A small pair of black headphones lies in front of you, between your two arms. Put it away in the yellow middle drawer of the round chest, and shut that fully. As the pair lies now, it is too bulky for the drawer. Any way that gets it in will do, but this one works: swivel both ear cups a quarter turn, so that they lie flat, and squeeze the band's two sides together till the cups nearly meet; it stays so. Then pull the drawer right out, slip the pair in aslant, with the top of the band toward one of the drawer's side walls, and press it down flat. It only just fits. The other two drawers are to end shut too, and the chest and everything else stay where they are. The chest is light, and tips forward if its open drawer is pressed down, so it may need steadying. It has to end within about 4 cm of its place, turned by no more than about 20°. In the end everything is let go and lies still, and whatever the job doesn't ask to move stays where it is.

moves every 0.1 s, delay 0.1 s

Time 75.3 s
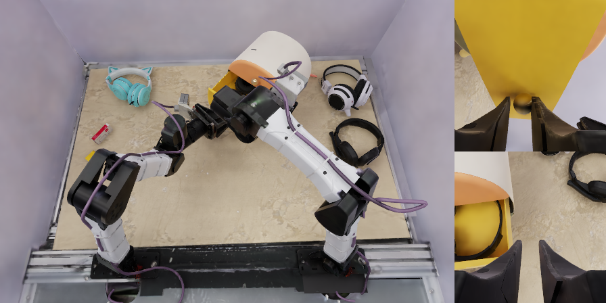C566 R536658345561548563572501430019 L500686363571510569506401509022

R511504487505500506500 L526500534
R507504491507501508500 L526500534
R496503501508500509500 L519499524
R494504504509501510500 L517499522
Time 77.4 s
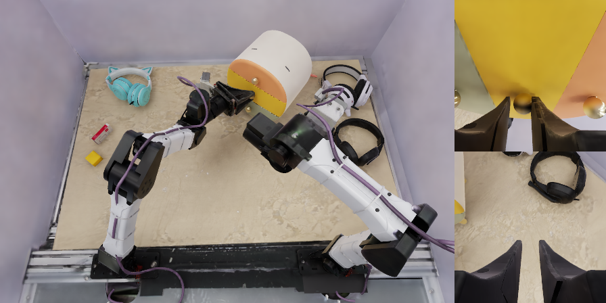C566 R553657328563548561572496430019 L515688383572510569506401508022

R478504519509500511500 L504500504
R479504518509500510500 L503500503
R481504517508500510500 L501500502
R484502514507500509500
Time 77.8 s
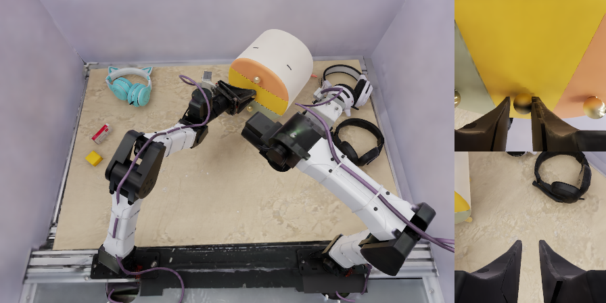C566 R551658330561548563572500430019 L516688384571511569506401509022

R487501511506500508500
R490501508505500506500 L498501501
R493501506503500504500
R496501503502500502500
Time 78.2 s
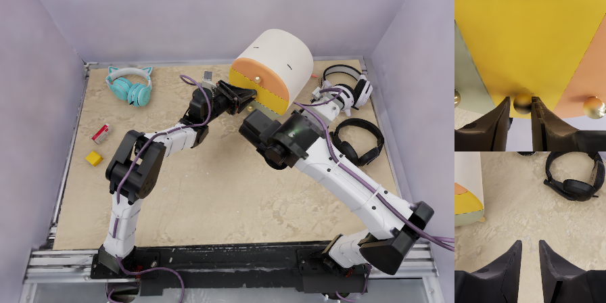C566 R548658332559548565571506430019 L516688384571511569506401509022

R498501501
hold
hold
hold
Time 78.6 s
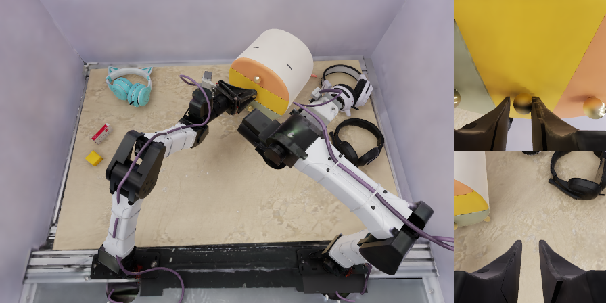C566 R547658333558548565571509430019 L516688384571511569506401509022

hold
L499501501500499500540
L499501501500499500540
L499500501500499500539
L499497500503500501505
L500496499503500501500
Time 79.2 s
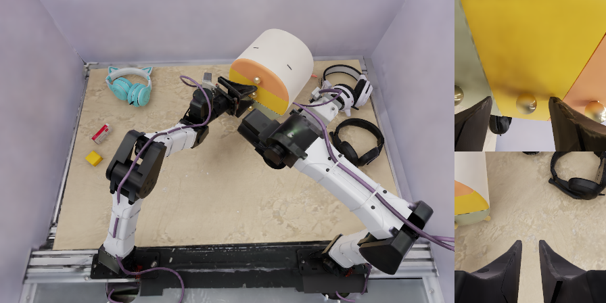C566 R547659333558548565571509430019 L516689384571513570505401513062

L500496499503500501500
L500496499503500501500
L500496499503500501500
L500496500503500501500
L500496499
L500495499
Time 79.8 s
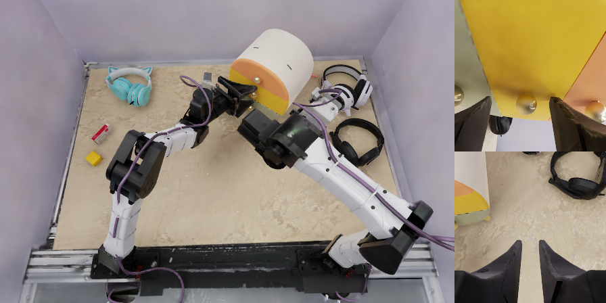C566 R547659333558548565571509430019 L516689384570512570506401511062

L499494498
L496493495
L493493492
L487492487
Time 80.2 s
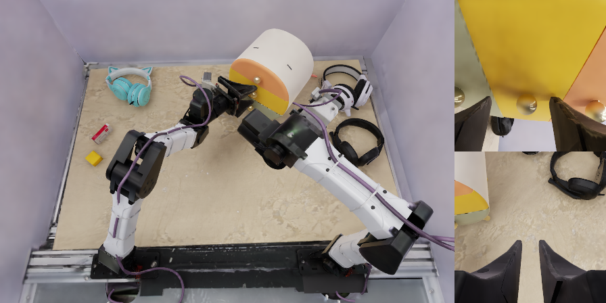C566 R547659333558548565571508430019 L515690384570513571507401511062

L484487483
L475478479503502498500
L472473477504502497500
L470474479504502497500
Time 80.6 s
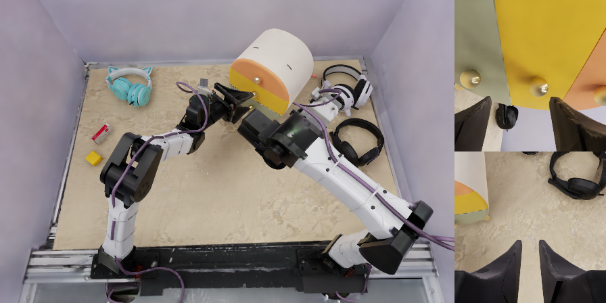C566 R547659333558548565571508430019 L511691379569515571508401513062

L473476481503503498500
L480481482503504498500
L485486482502505498500
L488488483501505498500
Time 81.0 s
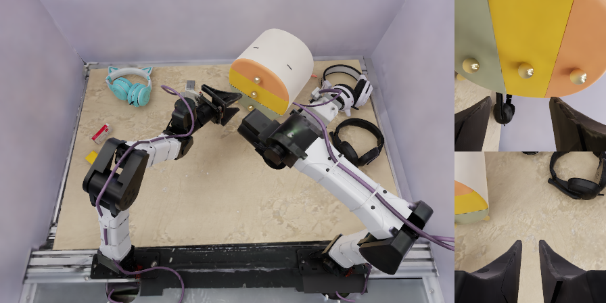C566 R547659333558548565571508430019 L502686375568513573507401511062

L490490485501505499500
L491489487501504499500
L492488487501504499500
L492489487501504499500
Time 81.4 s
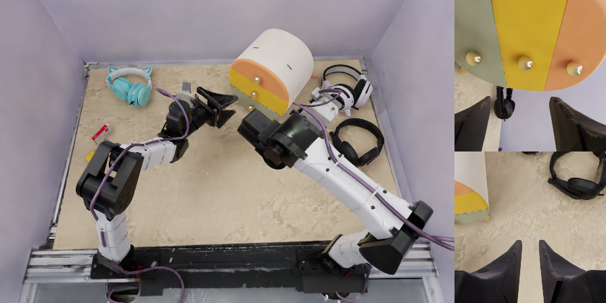C566 R547659333558548565571508430019 L500685373568513572507401511062

L491490487501504499500
L493491489501504499500
L495492491501504498500
L498493492501504498500
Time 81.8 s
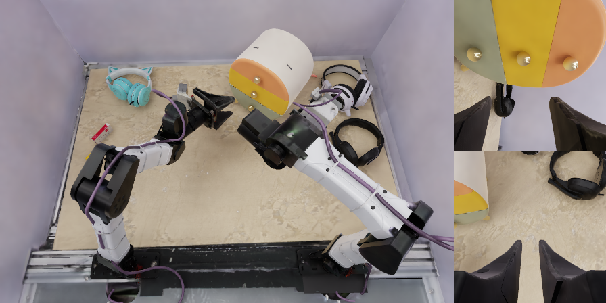C566 R547659333558548565571508430019 L498684371568512573507401510062

L499494492500505499500
L499494493500504499500
L499494493500504499500
L499495494500503499500
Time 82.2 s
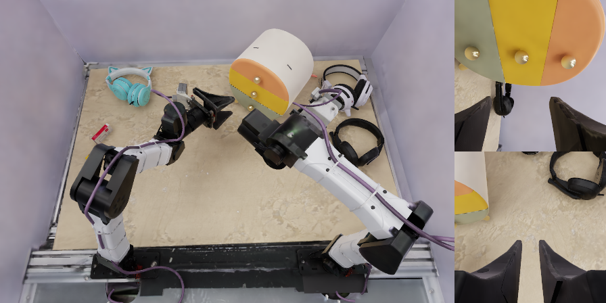C566 R547659333558548565571508430019 L498683370569511572507401510062

L500497495
L500500497
hold
hold
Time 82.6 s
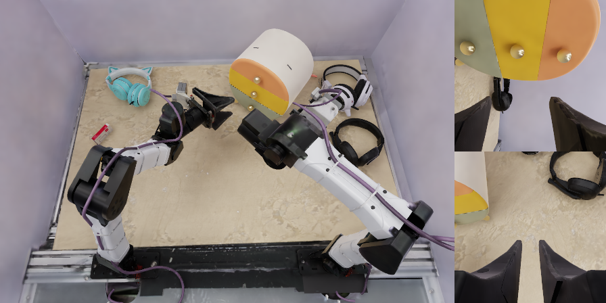C566 R547659333558548565571508430019 L498682369571511570506401509062

hold
hold
hold
hold
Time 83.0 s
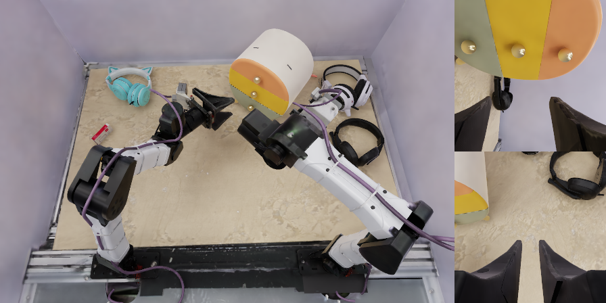C566 R547659333558548565571508430019 L497682369571511570506401509062

hold
hold
hold
hold
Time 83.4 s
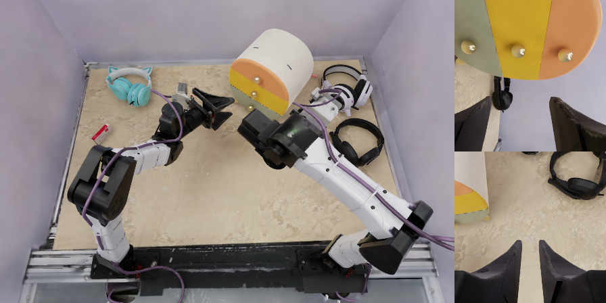C566 R547659333558548565571508430019 L497682369571511570506401509062

hold
hold
hold
hold
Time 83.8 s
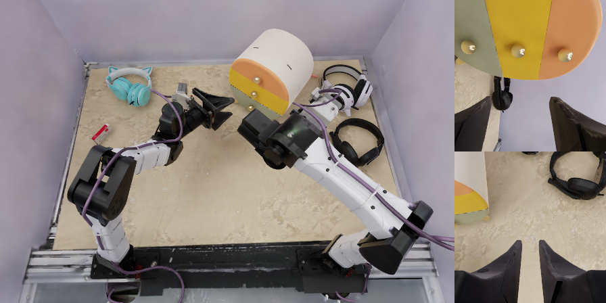C566 R547659333558548565571508430019 L497682369571511570506401509062

done
